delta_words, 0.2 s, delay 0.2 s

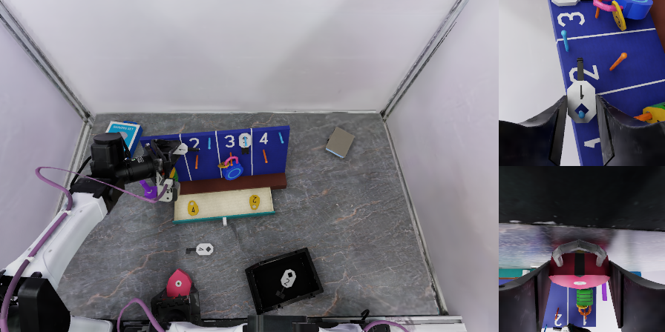R -181 858 57, -6 90 43, -99 1 -14, 66. L -186 662 394, 80 37 47, -16 89 -42, 34. Camera 877, 1 88 47, 100 -1 0

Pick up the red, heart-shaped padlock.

R up 2 away 1 tipaway 0 close 41 L left 2 down 4 away 10 tipaway 0 close 34
